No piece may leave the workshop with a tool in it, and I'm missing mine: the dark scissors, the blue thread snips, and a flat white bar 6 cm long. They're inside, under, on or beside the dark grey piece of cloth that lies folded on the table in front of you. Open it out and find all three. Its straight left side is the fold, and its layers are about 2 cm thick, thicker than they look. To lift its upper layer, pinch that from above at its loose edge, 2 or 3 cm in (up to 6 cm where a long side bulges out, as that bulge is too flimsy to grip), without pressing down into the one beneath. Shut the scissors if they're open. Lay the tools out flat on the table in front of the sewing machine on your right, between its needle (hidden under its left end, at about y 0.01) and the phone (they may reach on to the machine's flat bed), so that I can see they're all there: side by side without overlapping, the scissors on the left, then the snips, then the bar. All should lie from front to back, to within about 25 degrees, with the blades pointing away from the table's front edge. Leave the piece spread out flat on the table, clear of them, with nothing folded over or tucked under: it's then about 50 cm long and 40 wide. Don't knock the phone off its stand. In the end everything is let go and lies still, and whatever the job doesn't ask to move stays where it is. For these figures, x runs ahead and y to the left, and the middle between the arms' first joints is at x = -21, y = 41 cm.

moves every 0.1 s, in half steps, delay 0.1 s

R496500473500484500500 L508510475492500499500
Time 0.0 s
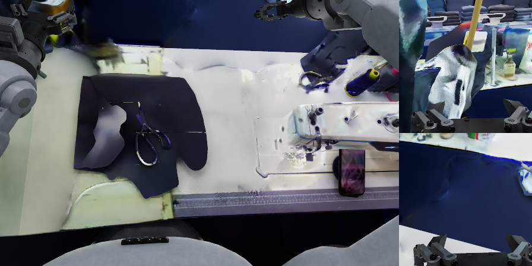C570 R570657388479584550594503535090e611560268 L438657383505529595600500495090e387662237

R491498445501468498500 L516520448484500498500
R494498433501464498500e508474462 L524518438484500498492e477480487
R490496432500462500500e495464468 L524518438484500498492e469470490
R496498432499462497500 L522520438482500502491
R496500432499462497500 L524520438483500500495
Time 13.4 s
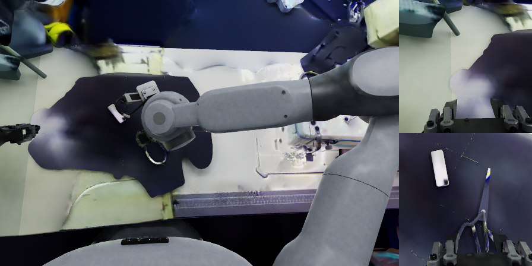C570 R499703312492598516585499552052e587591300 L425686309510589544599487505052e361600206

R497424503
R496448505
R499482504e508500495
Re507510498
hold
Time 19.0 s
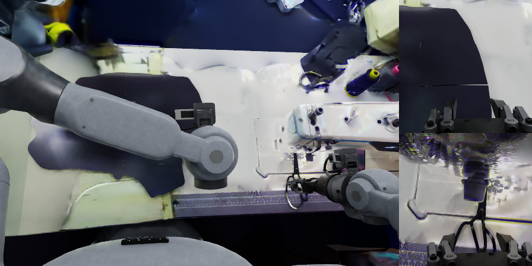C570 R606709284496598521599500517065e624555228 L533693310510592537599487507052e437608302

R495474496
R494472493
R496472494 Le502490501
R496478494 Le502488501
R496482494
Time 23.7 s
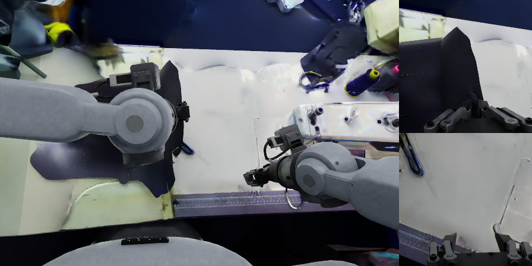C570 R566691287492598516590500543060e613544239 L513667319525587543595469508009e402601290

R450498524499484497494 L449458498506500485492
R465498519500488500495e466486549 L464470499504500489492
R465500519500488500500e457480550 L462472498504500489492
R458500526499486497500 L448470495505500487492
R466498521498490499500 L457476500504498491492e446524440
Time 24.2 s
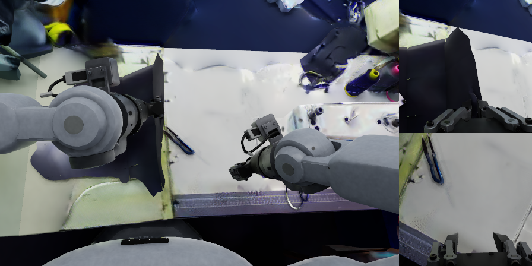C570 R554690291491599513584500554054e606543251 L502660318534582546591459507009e385602276

R465498525499488497500 L460480497504498491492e450530436
R451498528499484497500e443486553 L445478498503498486492
R465500523500488500500e452484535 L459482501504498491492
R471500521500490500493 L463488501503498493492
R468500522498490499493 L462488498504502491492
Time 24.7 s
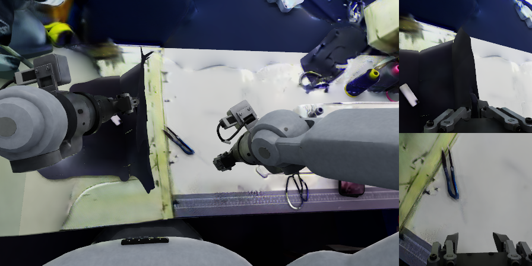C570 R545689296491599511578500563053e596540261 L490656317540578547587451507009e372606258

R465498523500490500500 L455490500503498493492e464516422
R479500515e464490516 L477492500e484516457
R483500511500496500500e460486515 L483492500502500494492
R486500514499494497500 L480490501504500495492
R483498517500494500500 L475492503503498497492
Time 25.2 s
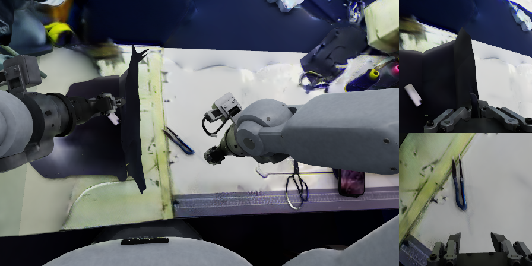C570 R539689299491599510573500568048e588538266 L484655317544576548584447506009e366608245

R485500511 L482492502501500496492
R487502510500496500500e470492510 L484494502
R487502510e464490510 L484494502503498497492
R491500512500496500500 L483492504
R489500511 L484494502503500497492
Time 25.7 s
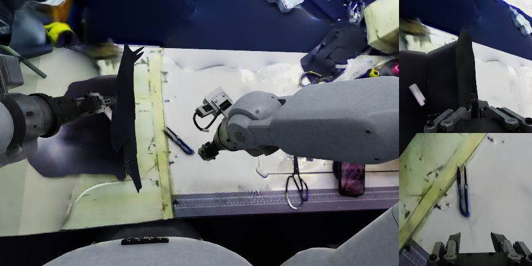C570 R535689301491599509570500571048e582537269 L479654317546574549583444507009e363607237

R493500508 L492494503
R497500503e484496502 L495496502
R501502503e486496503 L499494504
R502500505 L499494504
R500500504 L499494504
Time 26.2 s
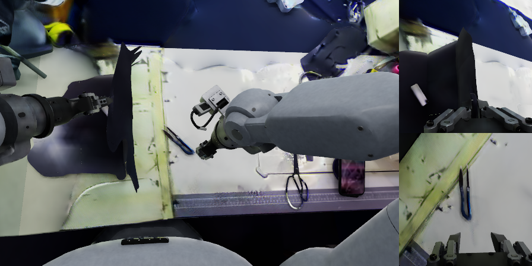C570 R533689302490599508569501572048e579536269 L477654316547573549582443506009e362606233

R500500506 L499494504
R500500504 L499496502
hold
hold
hold
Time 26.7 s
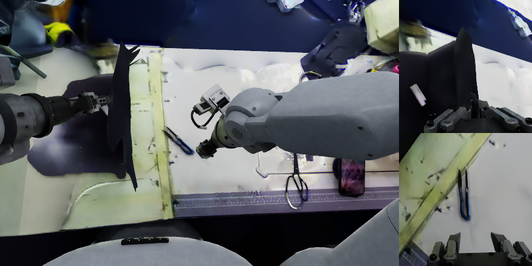C570 R533689303490599509569501572048e579537270 L477653317547573550582443506009e362606233

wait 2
R484516507497496497500
R467534513496492494500
R457542516496492494500
R459542516495494496500
R461544517495494496500e480550557
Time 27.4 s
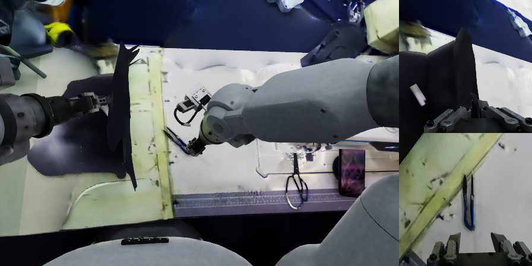C570 R527695305493600506566500575048e571541279 L477653317547573550582443506009e362606233

R464546516495492496500e489556556
R473548509
R489548506
R497542501
R500534500e520544525
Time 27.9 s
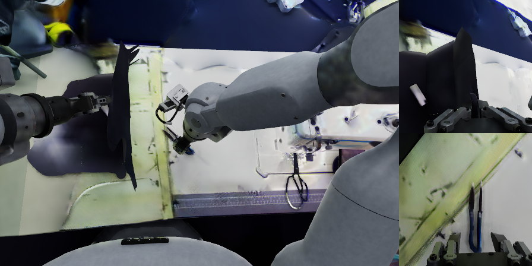C570 R521707308494600503563501578048e567552290 L477653317547573550582443506009e362606233

R500518500501500498460e526530516
R497506497500502500460
R496500499500500500464
R499500497500500500479
R499500497500500500479
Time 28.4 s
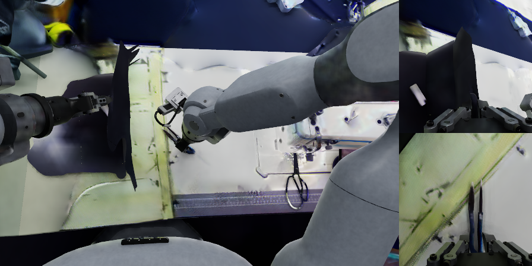C570 R521710308495600504563500577021e569556292 L477653317547573550582443506009e362606233

R499500497500500500479
R500484496
R500466496
R499440502
R499424502
R499450504
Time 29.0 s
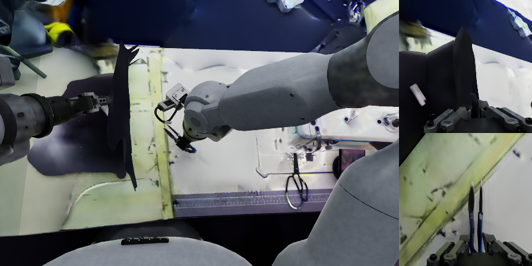C570 R521702308496600503563500577021e571552289 L477653317547573550582443506009e362606233

R499484502
R501500496
hold
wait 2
R527498487500508500490
R554496476500514500490
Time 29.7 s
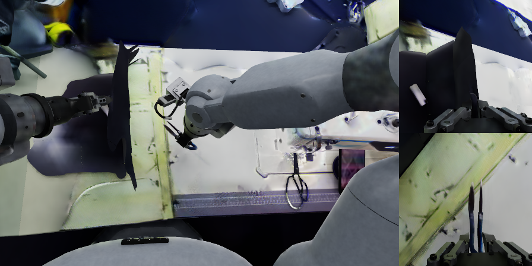C570 R522698308495600504564500577021e573548285 L477653317547573550582443506009e362606233

R565496470500516500490
R565496470500516500490
R565498470500516500490e523474462
R565498471500516500490e517472462
R569496471501514498490 L529504503498500506492
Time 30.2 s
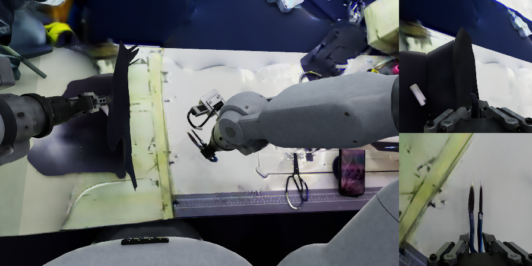C570 R538697300495600504575501567021e584544276 L477653317547573550582443506009e363607235

R567496470500516500490 L556508505498500512492
R565496470500516500490 L575510501497504514492
R565496471500516500490e531486454 L571514500497504514492e559524624
R563496471500516500490e526484454 L568516501497504514492e568524617
R567496472501516498490 L570518501496502511492
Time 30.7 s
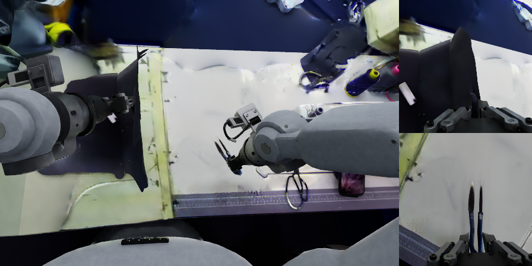C570 R555696292496600504583501555021e593541265 L491656318539579548588453507009e373610259

R567498472500518500490 L568524503495502513492
R566500474500518500490 L563528503496504516492
R567500477500516500490 L561532504497502514492
R567500477502516501490 L559536503495502513492
R569502477503518499490 L555542502494502515492e581472562
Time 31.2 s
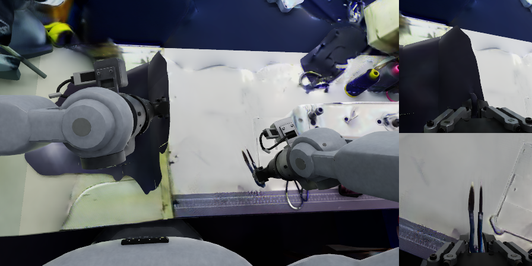C570 R572696285497600505590501543021e601539253 L507662318530584545593463507009e393611283

R569502477500518500490 L554542504494500515492e582464555
R568502479500516500490 L550546504497502514492
R574504486501518498490 L548550504497502514492
R573504488501518498490 L544554502495500513492
R576506491503516499490 L544556502495500513492e576484530
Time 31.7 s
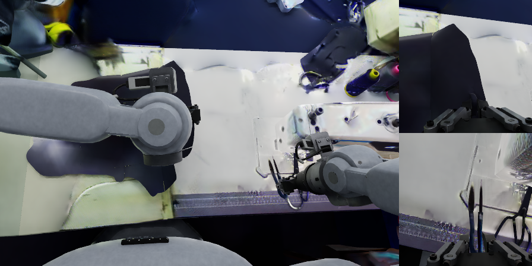C570 R589697278497600504596501528021e604537243 L521673319521588542596474507009e413608295

R577506489503516499490 L537560504496500511492e568484524
R578506487501518498490 L534558507498500512492
R577506489501518498490 L531562503496500509492
R577506489501516498490 L530564501496500509492
R574514498501514498490 L523566500497500507492
